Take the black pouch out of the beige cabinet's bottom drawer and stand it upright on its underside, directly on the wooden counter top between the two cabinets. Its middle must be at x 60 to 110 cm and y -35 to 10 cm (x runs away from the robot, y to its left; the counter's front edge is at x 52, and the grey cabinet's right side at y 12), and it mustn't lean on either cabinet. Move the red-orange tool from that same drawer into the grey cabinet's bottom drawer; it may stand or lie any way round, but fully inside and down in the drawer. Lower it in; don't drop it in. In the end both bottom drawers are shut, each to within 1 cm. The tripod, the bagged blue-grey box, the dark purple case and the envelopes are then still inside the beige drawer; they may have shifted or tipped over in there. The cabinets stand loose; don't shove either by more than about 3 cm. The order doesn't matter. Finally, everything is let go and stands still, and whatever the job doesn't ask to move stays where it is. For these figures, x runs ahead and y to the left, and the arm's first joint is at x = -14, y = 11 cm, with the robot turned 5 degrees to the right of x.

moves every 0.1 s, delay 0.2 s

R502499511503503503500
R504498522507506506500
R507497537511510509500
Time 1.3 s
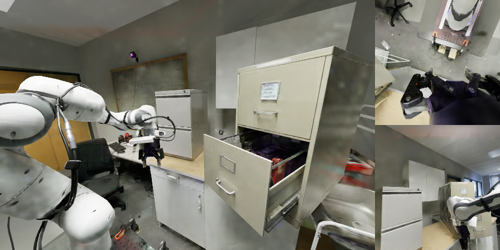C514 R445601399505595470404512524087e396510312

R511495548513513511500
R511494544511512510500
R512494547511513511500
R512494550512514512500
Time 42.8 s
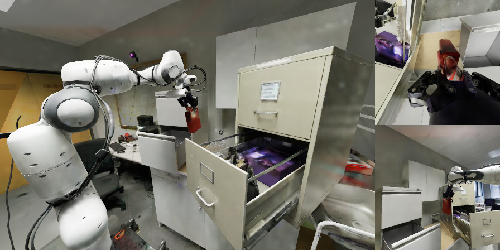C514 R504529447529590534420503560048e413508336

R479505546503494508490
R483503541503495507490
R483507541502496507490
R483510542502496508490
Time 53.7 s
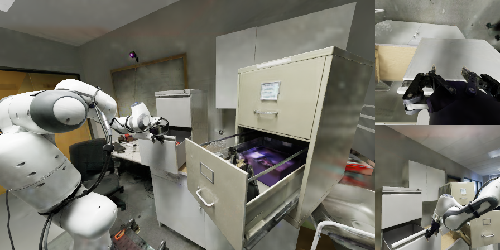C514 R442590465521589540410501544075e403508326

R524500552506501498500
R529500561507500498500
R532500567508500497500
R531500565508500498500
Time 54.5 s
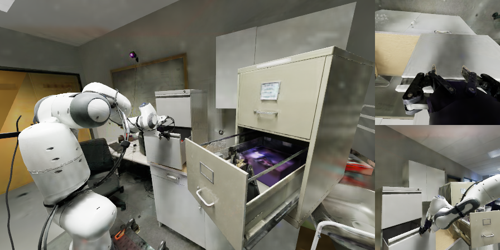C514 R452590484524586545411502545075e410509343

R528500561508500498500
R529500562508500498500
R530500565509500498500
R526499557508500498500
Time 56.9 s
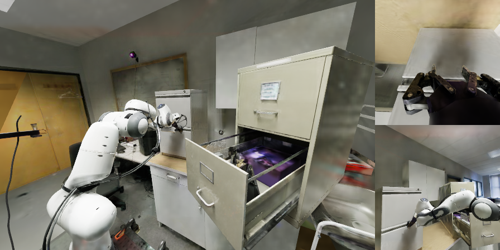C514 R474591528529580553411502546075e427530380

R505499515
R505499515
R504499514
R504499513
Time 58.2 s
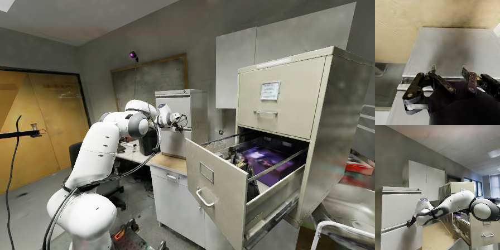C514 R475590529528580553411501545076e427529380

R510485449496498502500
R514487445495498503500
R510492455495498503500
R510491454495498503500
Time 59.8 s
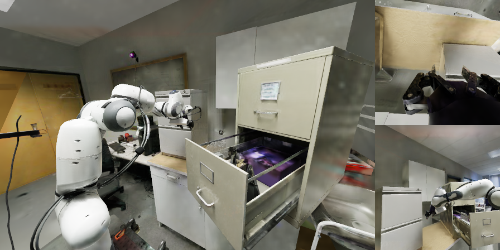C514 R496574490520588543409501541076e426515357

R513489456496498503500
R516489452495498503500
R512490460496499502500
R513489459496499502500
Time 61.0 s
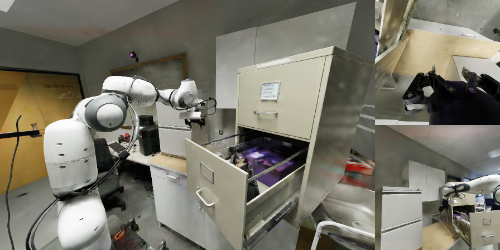C514 R514564459514594532407501538076e425512348

R515490462497498503500
R518490458496498503500
R514491465498498503500
R515492464498498503500
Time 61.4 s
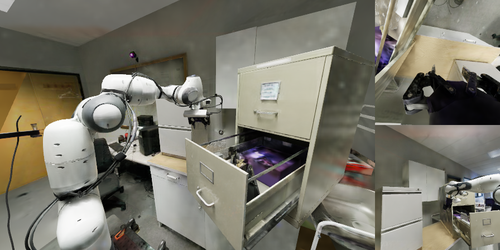C514 R519562449512595528407501536076e426512347

R515493463497498503500
R518493458497498503500
R515494467498498502500
R516495466498498502500
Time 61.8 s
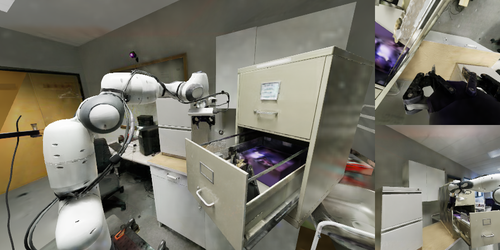C514 R525560439510596525406501535076e427512346

R517496464497498502500
R519497459497497503500
R517497467498498502500
R519498466498498502500
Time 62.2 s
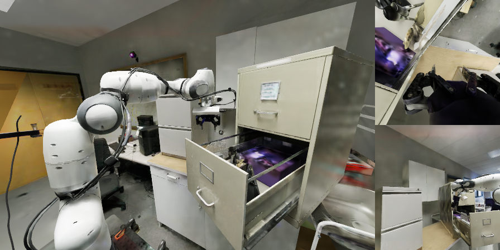C514 R530558428509597521406501533076e429512344

R520499465497498503500
R522500461497497503500
R519500468498498502500
R520501467498498502500
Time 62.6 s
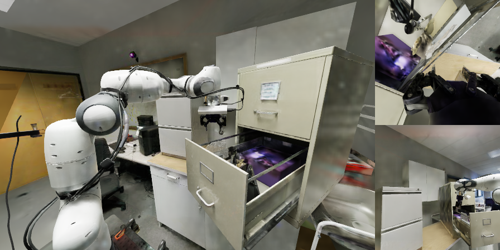C514 R535558418507598518405501531076e430513343

R520501465497498502500
R522501460497497502500
R519501467497498502500
R520502465497498502500
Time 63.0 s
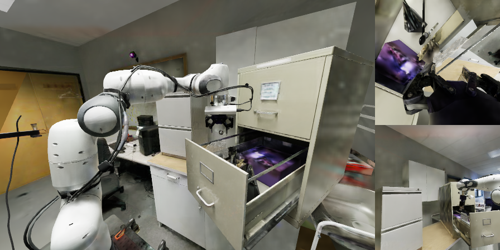C514 R541558408505599516404500529075e433514343

R521503463497498502500
R524504458496498501500
R520503465497498501500
R521506464496498501500
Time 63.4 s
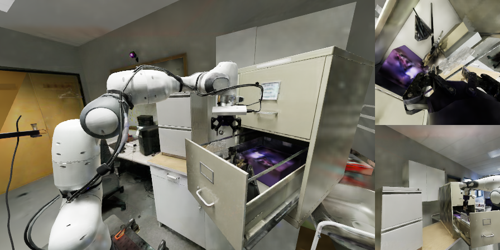C514 R546559398503599513404500527075e436515343

R521509463495498501500
R524512459495498501500
R520511466495499501500
R520514465495499501500
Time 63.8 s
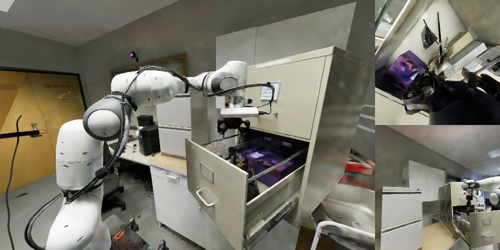C514 R552561388502599510403500525075e440516342

R521517464495499501500
R521519463495499501500
R519517467495499500500
R517516470496500500500
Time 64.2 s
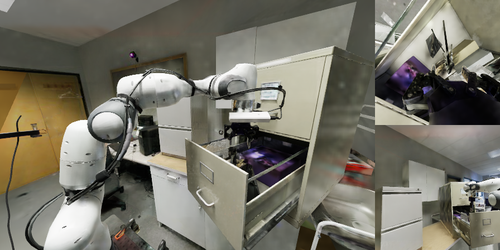C514 R557565380501600507403499524075e443518342

R516513476496500499500
R515511479497500499500
R514509481497500498500
R514508483497500498500
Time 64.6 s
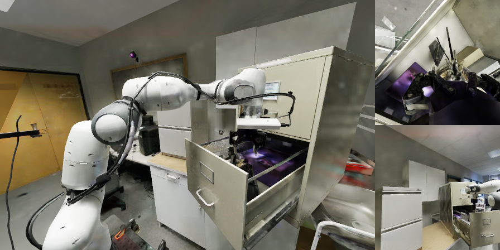C514 R561571372499600504403498524075e447520342

R513506484497500498500
R512506485
R512505486
R512505485
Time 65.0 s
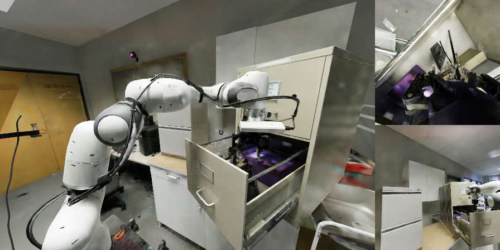C514 R562573369498600502403498524075e448520342

R511504486
R510503488
R508502490
R507501492
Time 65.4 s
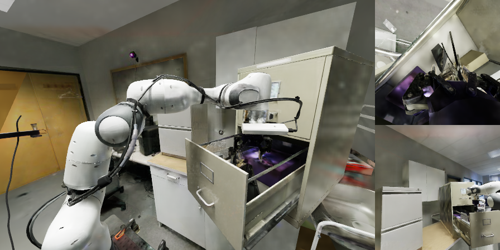C514 R564575367498600501403498524075e449521342

R507500492
R507500492
R507500492
R506500493
R503501495
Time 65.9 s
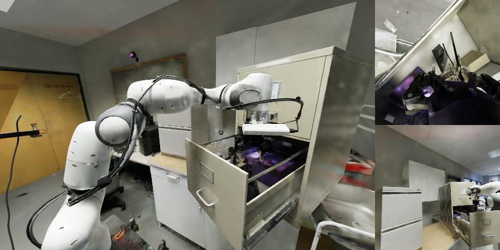C514 R564575366499600501403499524075e449521341

R502501498
hold
hold
hold
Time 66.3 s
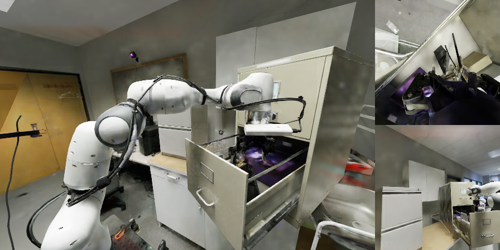C514 R566575365500600500403500524075e449521341

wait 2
R499511501500500500472
R500522501500500500472
R499535501500500500475
R498541501499500501485
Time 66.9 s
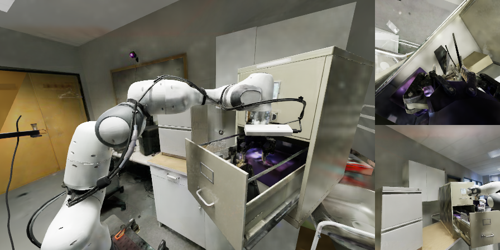C514 R566576365501600500403500524068e450521341

R495533501499499501494
R494529501
R494523501
R494520501
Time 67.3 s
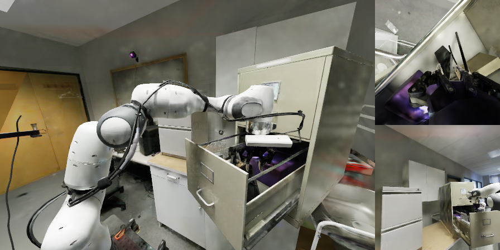C514 R568586365500600499403500523048e450522342

R493515501
R493513501
R493511501
R493511501
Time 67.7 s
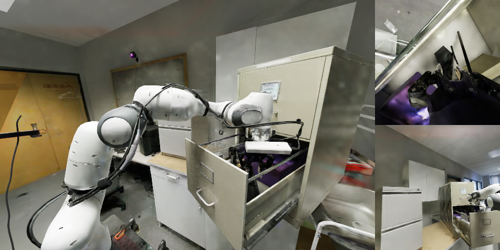C514 R568592365500600499403500523047e450522342

R493511501
R493511501
R493511501
R493509501
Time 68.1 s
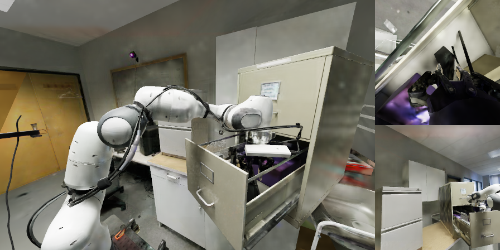C514 R568595365500600499403500523047e450522342

R493506501
R493504501
R493502502
R494501502
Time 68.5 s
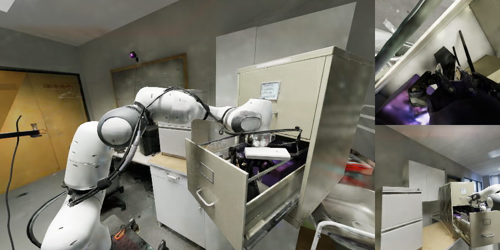C514 R568597365500600499403500523047e450522342

R494501502
R494501501
R494501501
R494499500
R495498499
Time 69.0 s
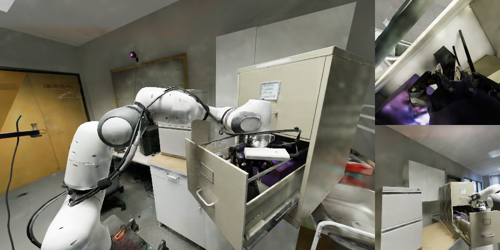C514 R567598365500600499403500523047e450522342

R496497499
R498498498
hold
hold
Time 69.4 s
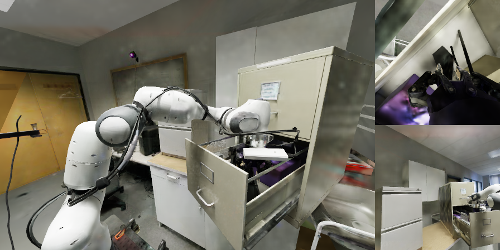C514 R566598366500600499403500522047e449521342

hold
hold
hold
hold
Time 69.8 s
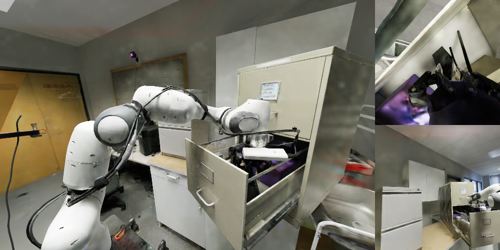C514 R566598365500600500403500523047e448520341

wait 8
R501500501500501500460
R501500501500501500460
R501500501500500500460
R500500501500500501464
R500500500500500500471
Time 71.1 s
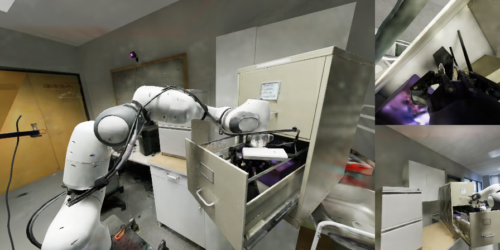C514 R566598365500600500403501523032e448520341

R500500500500500500471
R500500500500500500471
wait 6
R502491501
R503482501
R510472504
R517463506
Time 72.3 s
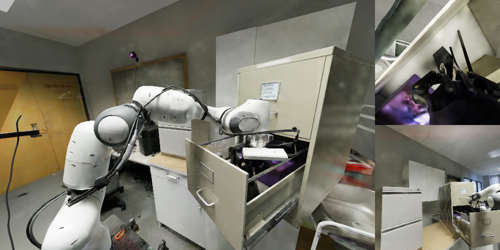C514 R566597365500600499403501523028e449521342

R524458508
R529456508
R524468506
R517480504
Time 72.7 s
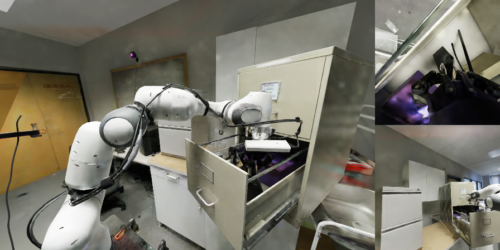C514 R569589367501600499403501523028e451523343

R511489502
R506493500503501502490
R503492500503501501490
R502491500503500501490
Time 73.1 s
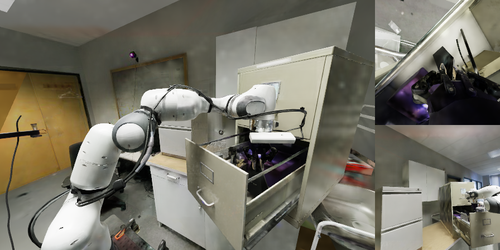C514 R574585368501600497403502523028e457527345

R501491500503500501490
R500494501
R500497502
R500501502
